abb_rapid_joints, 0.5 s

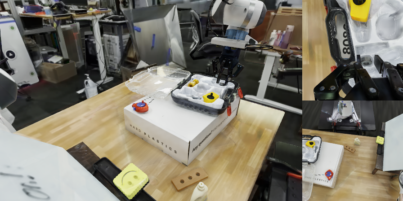R joints -17 31 -33 -107 36 115 31, 435 -377 172, 6 34 -94, 99 -17 1, 30. Camera 276 455 538, 47 -73 -50, -85 -53 -3
MoveAbsJ [-17.4,30.7,-32.9,-107.3,35.6,114.9,30.7], vmax, fine, tool0;
g_MoveTo 29.6;

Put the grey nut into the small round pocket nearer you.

MoveAbsJ [-17.4,30.7,-33.0,-107.2,35.2,114.2,30.9], vmax, fine, tool0;
g_MoveTo 0.2;
